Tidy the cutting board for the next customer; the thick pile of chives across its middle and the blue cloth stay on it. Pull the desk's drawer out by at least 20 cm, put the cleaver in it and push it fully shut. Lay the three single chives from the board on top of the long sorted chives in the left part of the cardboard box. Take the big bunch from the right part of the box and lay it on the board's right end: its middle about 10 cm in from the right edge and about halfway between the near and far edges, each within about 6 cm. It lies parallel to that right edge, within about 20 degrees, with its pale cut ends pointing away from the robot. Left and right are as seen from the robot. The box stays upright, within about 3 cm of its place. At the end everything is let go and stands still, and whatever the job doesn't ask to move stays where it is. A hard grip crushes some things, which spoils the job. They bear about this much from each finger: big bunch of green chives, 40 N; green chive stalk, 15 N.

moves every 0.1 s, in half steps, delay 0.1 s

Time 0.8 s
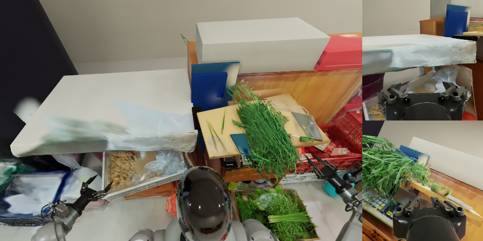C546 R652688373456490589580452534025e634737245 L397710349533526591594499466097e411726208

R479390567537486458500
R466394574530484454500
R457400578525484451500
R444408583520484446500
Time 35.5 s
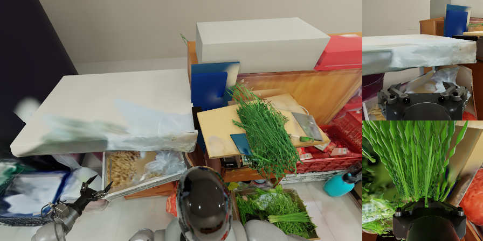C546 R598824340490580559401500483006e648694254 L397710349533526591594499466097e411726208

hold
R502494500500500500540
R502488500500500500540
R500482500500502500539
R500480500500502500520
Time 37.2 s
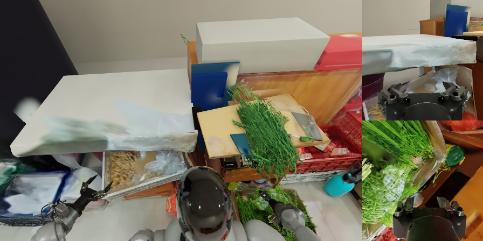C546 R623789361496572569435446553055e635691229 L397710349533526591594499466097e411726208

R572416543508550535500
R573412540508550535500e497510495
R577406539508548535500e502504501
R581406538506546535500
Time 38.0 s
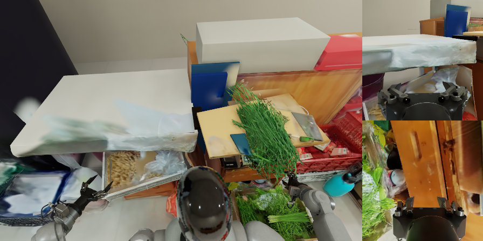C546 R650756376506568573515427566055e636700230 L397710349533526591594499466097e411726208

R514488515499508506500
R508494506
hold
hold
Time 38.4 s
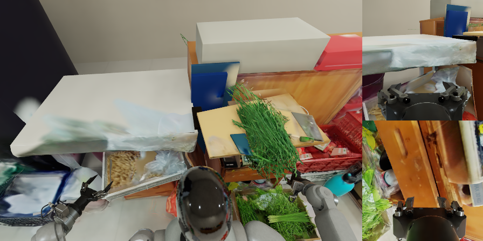C546 R653754379507567574522427565055e638699234 L397710349533526591594499466097e411726208

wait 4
R500506516
R498512533
R492518537
R493520532
R496522517
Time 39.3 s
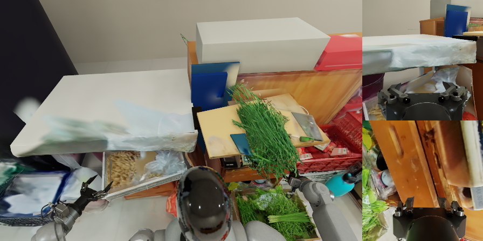C546 R653756385507567573522427565055e641699238 L397710349533526591594499466097e411726208

R497522507
R500520500
R500518500
R500514498
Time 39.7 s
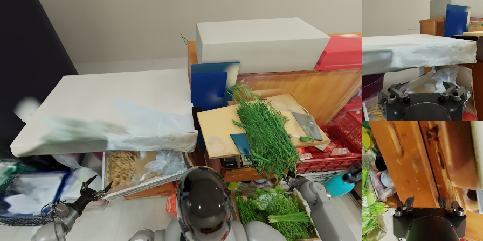C546 R653759387507567574522427564056e643699240 L397710349533526591594499466097e411726208

R499512496e500490500
R498510490e497488495
R498510484
R500510459
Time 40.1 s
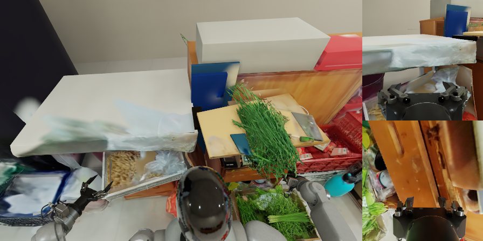C546 R653759387507567574522426564056e642697239 L397710349533526591594499466097e411726208

R504510437
R508510406
R510510385
R513510372e414452405
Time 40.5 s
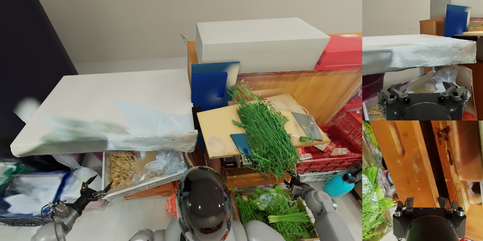C546 R653759374506566575521426564057e635696229 L397710349533526591594499466097e411726208

R515510371e408444415
R514510369
R514510369
R516510375
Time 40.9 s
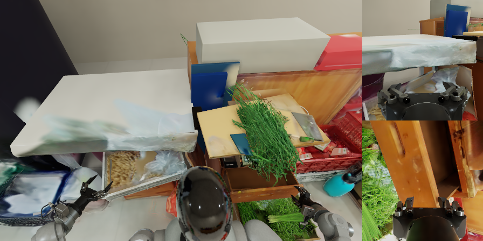C546 R655759351506566575521426564057e617688213 L397710349533526591594499466097e411726208

R516510379e409466454
R513510407e433470471
R512512429
R509494461
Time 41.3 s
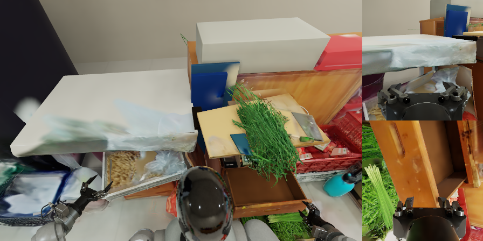C546 R656759332506566575521426564057e602683204 L397710349533526591594499466097e411726208

R508478480
R506462492
R501454498
R500472498
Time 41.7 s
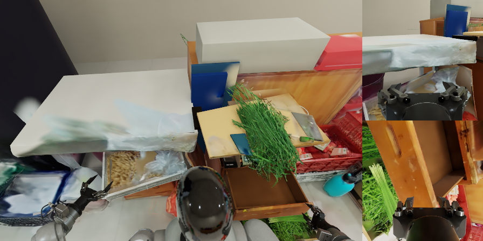C546 R658754328507568573523427565056e599679203 L397710349533526591594499466097e411726208

R500490500e497486503
Re500490502
hold
hold
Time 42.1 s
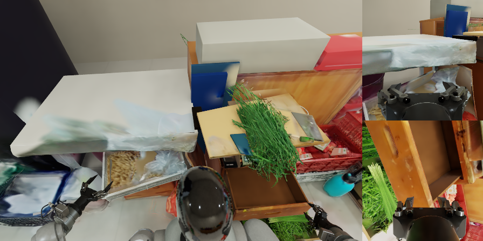C546 R658752328507568573522427565056e598677204 L397710349533526591594499466097e411726208

hold
hold
hold
hold
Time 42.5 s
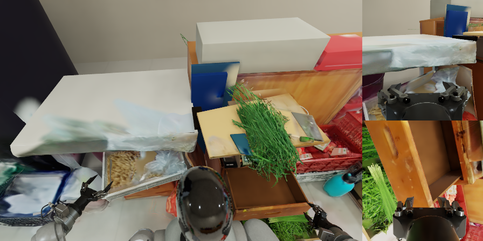C546 R658752328507568573522427565056e598676204 L397710349533526591594499466097e411726208

hold
R500478510496500499490
R499458521491500498490
R498428544485498495493
R496408561478496495500
R495392575477494491500
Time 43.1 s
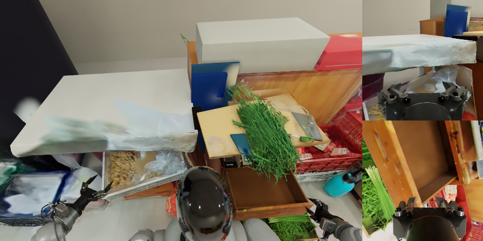C546 R657742333507574567524433571047e601666210 L397710349533526591594499466097e411726208

R498388579477496491500
R499386581476496493500
R501384584478496493500
R502384586480496492500
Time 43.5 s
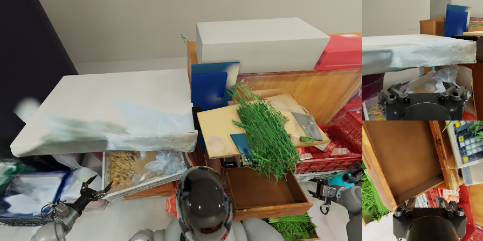C546 R656721347509585552521447582047e609647227 L397710349533526591594499466097e411726208

R499386584478496493500
R502386586480496494500
R502388588483496496500
R503394583486498495500
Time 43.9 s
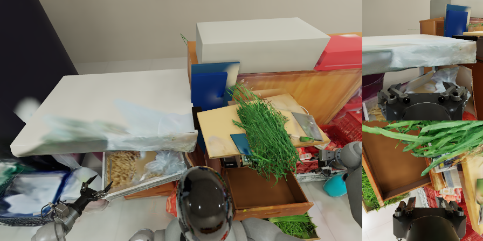C546 R655699363510592537518462591047e613632250 L397710349533526591594499466097e411726208

R501400582490498494500
R500404576493502487500e457450603
R500406570495504481500e436450593
R501426547496504482500
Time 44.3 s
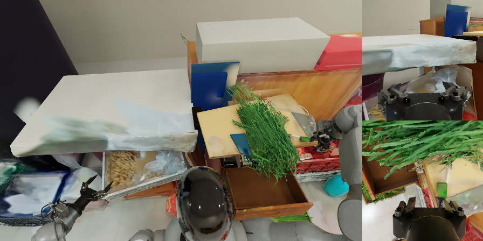C546 R655681378515595529516469594047e609623272 L397710349533526591594499466097e411726208

R500452535495506489500
R500478518497504495500e473486535
R500490508e480492513
R505494497
